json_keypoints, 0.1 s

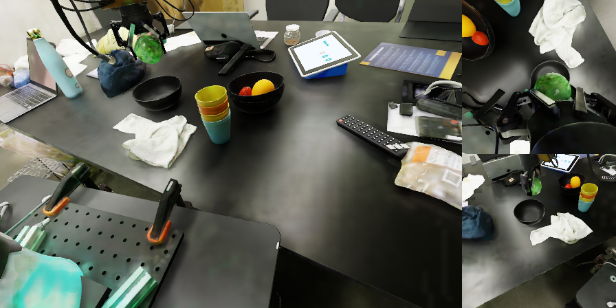R 605 192 178, 0 2 -100, -57 82 2, 78. Camera 43 -297 425, 63 32 -71, 33 -94 -13
{"arm": {"points": [605.5, 189.0, 298.2, 633.6, 151.3, 177.4, 577.1, 231.8, 179.1]}}

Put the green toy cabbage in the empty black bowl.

{"arm": {"points": [597.0, 212.4, 271.8, 613.6, 188.9, 151.7, 580.2, 236.5, 151.9]}}
